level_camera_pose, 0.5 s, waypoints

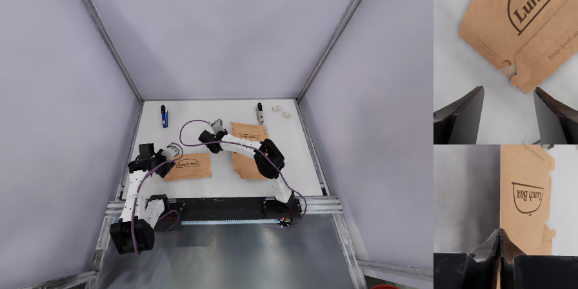R 89 847 501, 43 52 74, 77 -64 0, 2. L -277 848 334, 23 86 46, 73 16 -67, 54. Camera 951, 0 87 49, 100 0 0
R522712375543552574577436500002 L431712334523586546573516433054

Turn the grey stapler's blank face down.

R518669373509572569598483505000 L431712334523586546573516433055
